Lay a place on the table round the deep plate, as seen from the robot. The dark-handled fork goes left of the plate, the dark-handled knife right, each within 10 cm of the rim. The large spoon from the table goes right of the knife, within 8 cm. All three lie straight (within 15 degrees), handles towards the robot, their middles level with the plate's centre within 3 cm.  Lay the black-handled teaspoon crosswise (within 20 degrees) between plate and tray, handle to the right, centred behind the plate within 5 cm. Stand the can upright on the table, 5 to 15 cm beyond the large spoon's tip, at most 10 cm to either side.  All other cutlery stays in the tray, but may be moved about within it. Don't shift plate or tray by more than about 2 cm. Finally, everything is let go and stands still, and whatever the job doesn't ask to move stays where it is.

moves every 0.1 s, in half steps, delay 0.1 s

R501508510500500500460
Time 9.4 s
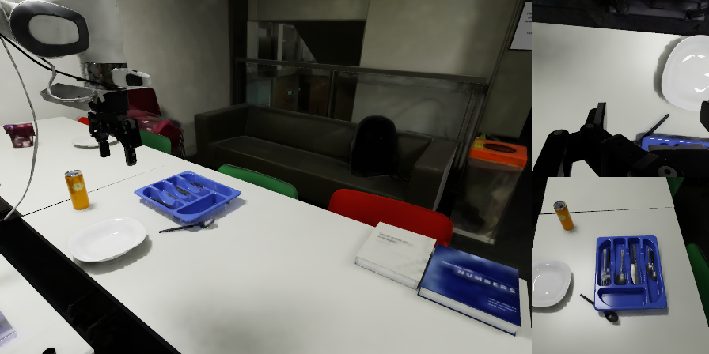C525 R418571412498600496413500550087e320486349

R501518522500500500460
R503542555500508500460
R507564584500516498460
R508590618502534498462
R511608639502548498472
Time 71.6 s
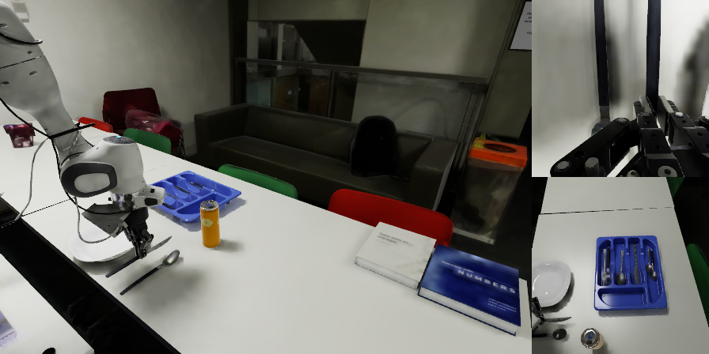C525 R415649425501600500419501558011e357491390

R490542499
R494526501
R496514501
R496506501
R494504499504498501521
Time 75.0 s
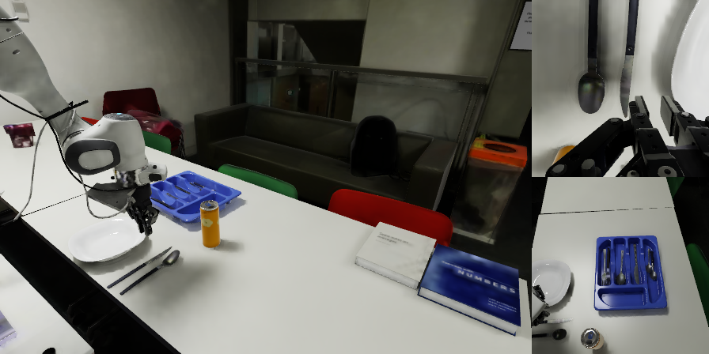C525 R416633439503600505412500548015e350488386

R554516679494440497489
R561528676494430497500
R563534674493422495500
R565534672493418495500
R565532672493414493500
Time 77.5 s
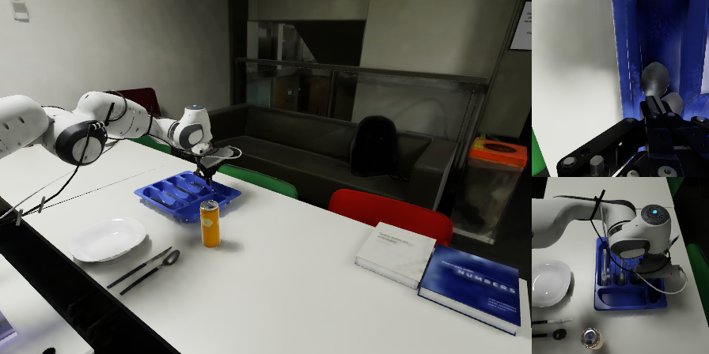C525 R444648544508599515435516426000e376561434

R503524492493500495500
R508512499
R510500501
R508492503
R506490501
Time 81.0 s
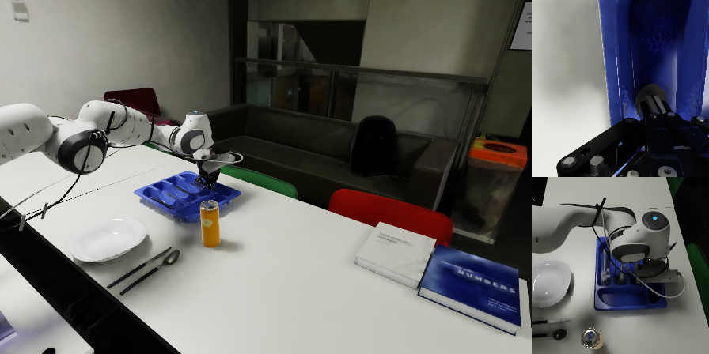C525 R447655540510599510436514424000e376566435

R533506466497488506500
R529506464497488508500e518510486
R527504463497488506500
R525504467499486506500
R520504468501486506500
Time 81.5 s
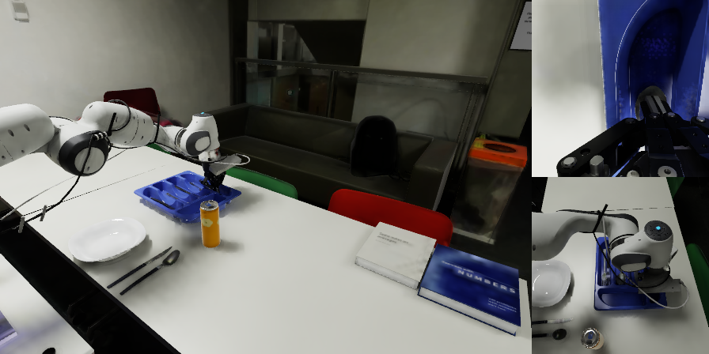C525 R454655534509599507439512422000e379566432

R516504470501486506500
R509504477501488506500
R504504484503490505500
R497502492503492505500
R493498495503492505500
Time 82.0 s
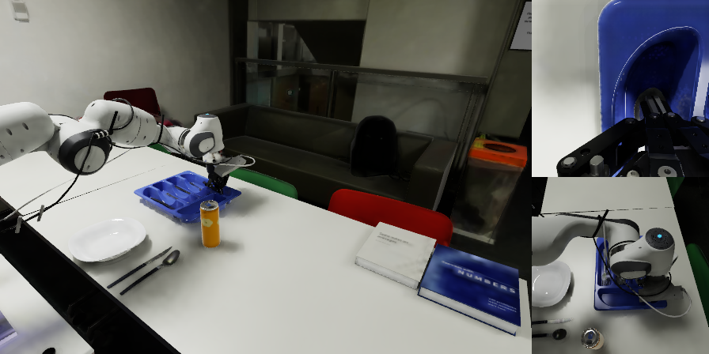C525 R457655530509599506441510420000e381564431

R492490497503494505500
R492482499503494505500
R494472503505498505500
R495466505505502505500
R485470518505506505500
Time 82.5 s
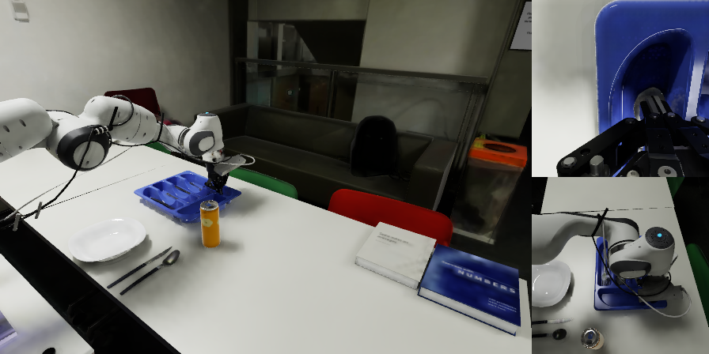C525 R457653529509599506442510419000e381562431

R476476529505510505500
R458488545507512505500
R442496559507512505500
R446500557507510505519
R455504548508506503519
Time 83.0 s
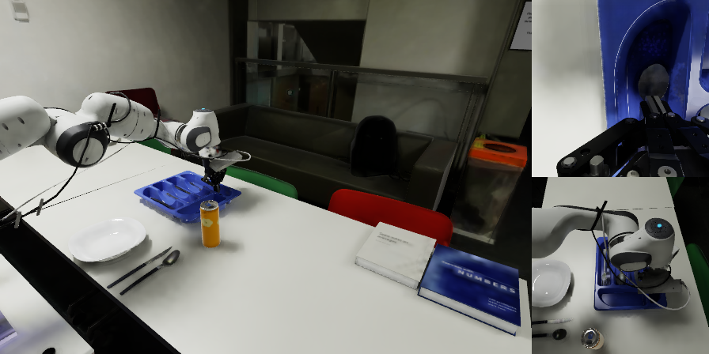C525 R452651534509599507437511423001e380560432

R476506531506504503516
R491506519506502503507e495528503
R502506512506502503500
R505504511
R505504511
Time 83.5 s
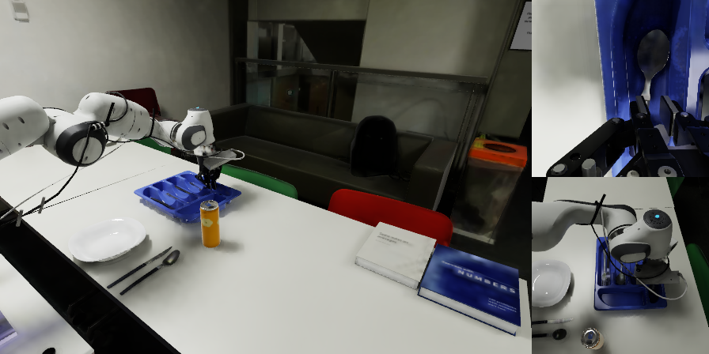C525 R447651538509599508436511424019e377561434

R505502511
R503502510
R501502508
R499502506
R497500504
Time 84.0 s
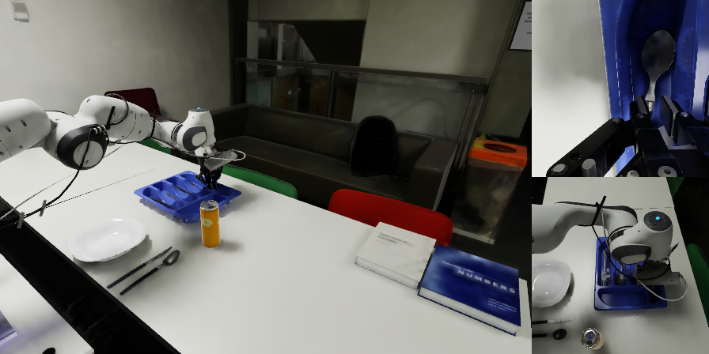C525 R448651538509599509435513425019e378563434

R495500503
R496498501
R496498499
hold
hold
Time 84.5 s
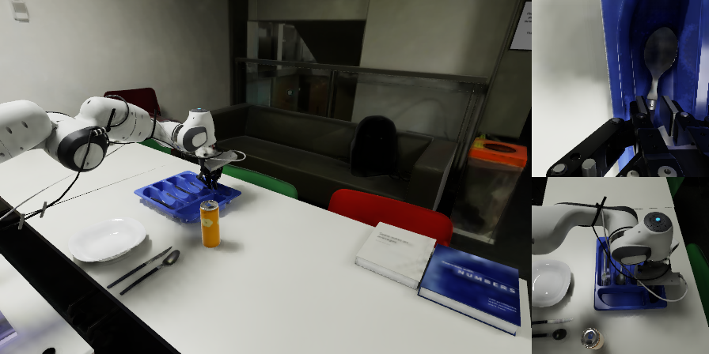C525 R448651539508599510435513425019e378564434

hold
R500506498
R504514499500500500500
R504518499
R506522501
R506520501
R506518503e498520502
R504514503e498514502
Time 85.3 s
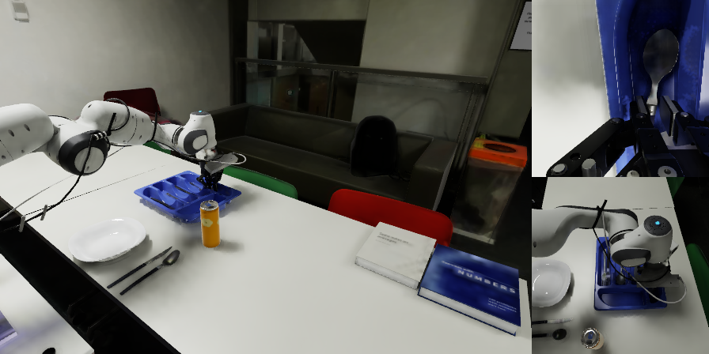C525 R448654539507599510434513426019e378566434

R502510500e498508502
R502510500e498502502
R502510500
R502512500
R500512498
R500512498
R500512498
R500512498
R500512498
R500512498
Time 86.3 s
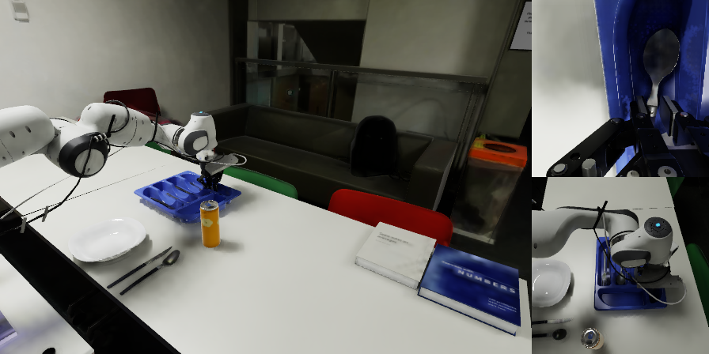C525 R448655539507599511434512426018e378568434

R500510498
R500510498
R500510498
R502510500500500498495
R502510500500500498495
R502512500
